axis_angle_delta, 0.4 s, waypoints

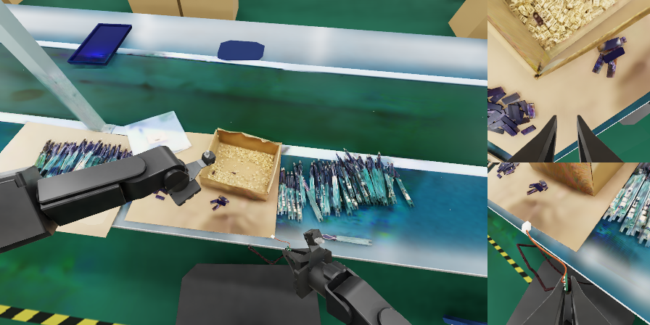R 287 -83 45, 53 53 -66, 48 -83 -29, 6. L 432 179 69, 5 -5 -100, -76 -65 -1, 21. Base. Camera 218 27 620, 49 0 -87, 2 -100 0

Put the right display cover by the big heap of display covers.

right position: 0.0 0.0 0.0; rotation: 0.03 -0.87 0.49 0.1; gripper: 0.0
left position: -2.2 -6.2 0.0; rotation: -0.87 0.45 0.19 0.9; gripper: 2.1
base: 0.0 0.0 0.0
